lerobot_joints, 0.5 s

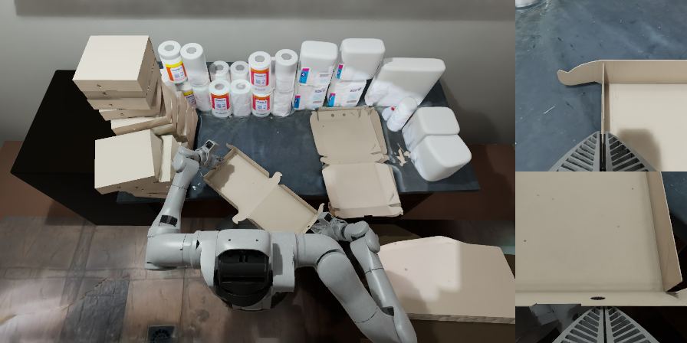R joints -148 -36 31 -137 0 -34 51, 226 -295 35, 33 38 -87, 76 -65 0, 0. L joints 73 20 12 -102 24 63 -58, 582 151 55, 44 -37 -82, -65 -76 -1, 2. Camera -173 -32 1370, 46 0 -89, 0 -100 0
{"right_j1.pos": -147.8, "right_j2.pos": -35.6, "right_j3.pos": 30.6, "right_j4.pos": -136.9, "right_j5.pos": 0.3, "right_j6.pos": -33.7, "right_j7.pos": 51.2, "right_grip.pos": 0, "left_j1.pos": 72.9, "left_j2.pos": 20.0, "left_j3.pos": 12.4, "left_j4.pos": -102.4, "left_j5.pos": 24.1, "left_j6.pos": 63.0, "left_j7.pos": -57.8, "left_grip.pos": 2}

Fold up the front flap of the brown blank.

{"right_j1.pos": -146.1, "right_j2.pos": -36.2, "right_j3.pos": 29.3, "right_j4.pos": -137.7, "right_j5.pos": 0.4, "right_j6.pos": -35.8, "right_j7.pos": 50.9, "right_grip.pos": 0, "left_j1.pos": 72.9, "left_j2.pos": 20.0, "left_j3.pos": 12.4, "left_j4.pos": -102.4, "left_j5.pos": 24.1, "left_j6.pos": 63.0, "left_j7.pos": -57.8, "left_grip.pos": 0}
